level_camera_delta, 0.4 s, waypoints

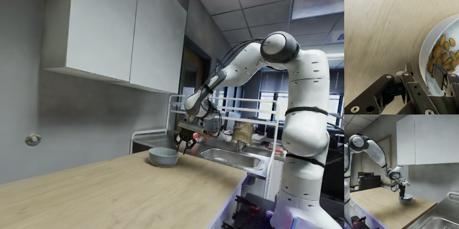R 76 253 949, -21 98 3, -97 -21 12, 37. Camera 496, 1 5 100, 99 -10 0

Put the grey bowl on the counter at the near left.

R488530506500499500501
